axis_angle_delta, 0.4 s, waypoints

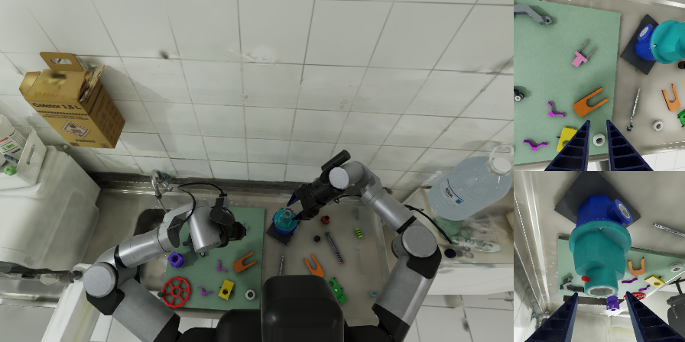R 426 -74 178, -9 50 -86, -98 -19 -1, 54. L 327 132 229, 21 -22 -95, 0 -98 22, 20. Camera 58 50 1170, 48 0 -88, -2 -100 -1

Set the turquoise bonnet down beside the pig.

right position: -0.3 1.0 -2.0; rotation: -0.95 -0.07 0.31 0.2; gripper: 5.4
left position: 0.0 0.0 0.0; rotation: 0.39 0.57 -0.72 0.1; gripper: 2.0
